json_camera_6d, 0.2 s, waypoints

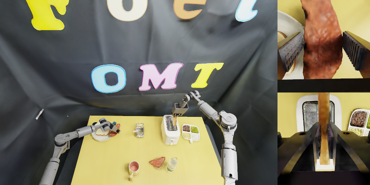R 310 197 1235, -2 50 87, 100 2 1, 8. L -215 351 1351, 16 45 88, 87 36 -34, 57. Camera 1287, 3 -70 -71
{"right": {"position": [0.310, 0.197, 1.235], "rotation": [0.015, -0.866, 0.500, 1.000, 0.021, 0.007], "gripper": 0.008}, "left": {"position": [-0.215, 0.351, 1.351], "rotation": [0.468, -0.818, 0.335, 0.869, 0.358, -0.341], "gripper": 0.057}}

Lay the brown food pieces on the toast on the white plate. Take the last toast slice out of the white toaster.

{"right": {"position": [0.310, 0.197, 1.235], "rotation": [0.015, -0.866, 0.500, 1.000, 0.022, 0.007], "gripper": 0.002}, "left": {"position": [-0.337, 0.336, 1.367], "rotation": [0.279, -0.878, 0.389, 0.957, 0.222, -0.186], "gripper": 0.046}}
